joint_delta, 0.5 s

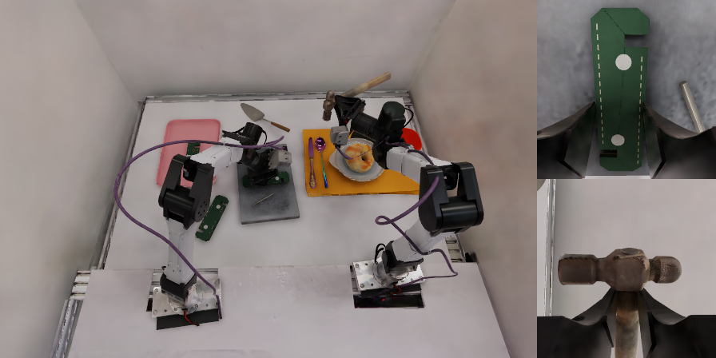R joints 0 93 50 38 -46 -89, 473 -206 275, 69 73 -6, 9 0 100, 20. L joints -31 123 88 -37 28 55, 367 32 42, 0 -54 -84, -100 0 1, 48. Camera -148 63 954, 49 -4 -87, -11 -99 -2

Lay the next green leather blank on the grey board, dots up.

R500500500500500500480 L500511500502498501519
